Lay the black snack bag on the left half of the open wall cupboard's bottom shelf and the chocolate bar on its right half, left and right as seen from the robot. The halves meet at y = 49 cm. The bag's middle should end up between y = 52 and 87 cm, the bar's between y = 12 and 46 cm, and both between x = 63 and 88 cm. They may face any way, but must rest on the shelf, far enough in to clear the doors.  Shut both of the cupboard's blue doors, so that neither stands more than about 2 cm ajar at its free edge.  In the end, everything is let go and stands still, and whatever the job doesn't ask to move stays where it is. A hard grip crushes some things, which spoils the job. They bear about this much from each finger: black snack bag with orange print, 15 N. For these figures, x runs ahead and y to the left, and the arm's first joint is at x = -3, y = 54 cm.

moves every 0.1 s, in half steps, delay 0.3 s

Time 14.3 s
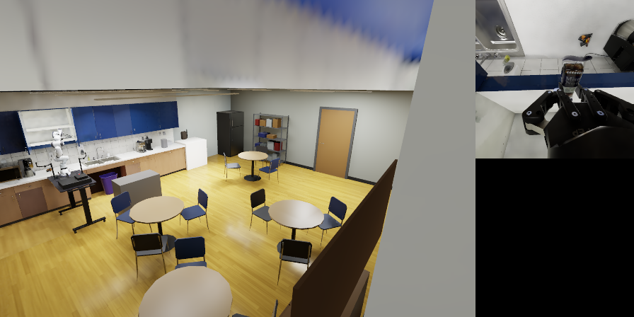C518 R000803999459584535434499425032e000789999

R433470574503506502490
R429474576503506502490
R423474580502506504490
R414474585504506505490
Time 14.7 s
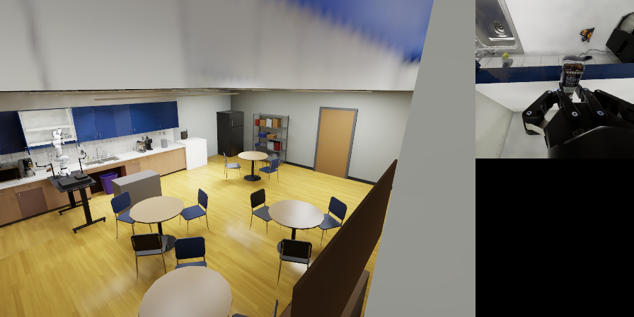C518 R000803999459585534434498425032e000789999

R426474574504506505490
R423480574504504505490
R420482575504504505490
R420482575504504505490
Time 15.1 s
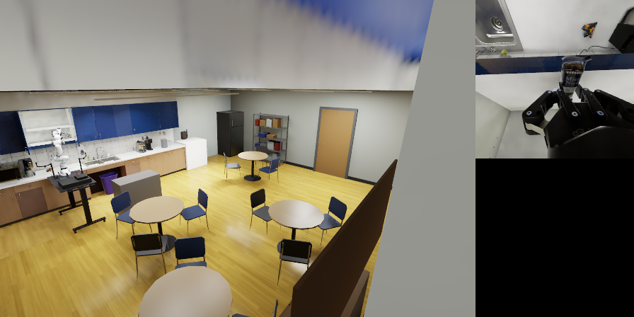C518 R000805999459585534434498425032e000790999

R434480563505506504490
R443488555505506504490
R452492546504506505490
R458492538504504505490
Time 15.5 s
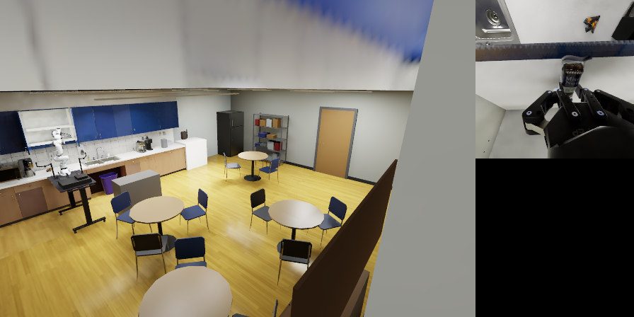C518 R000807999459585534434499425032e000793999

R462490536504504505490
R467490530505506506490
R471490525505506506490
R473488522505506506490
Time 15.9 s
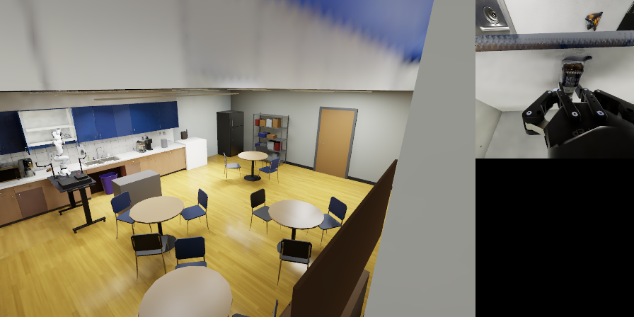C518 R000810999460585534434498425032e000795999

R475490523505506506490
R476492522507506508490
R476492522508506506490
R478490519508504506490
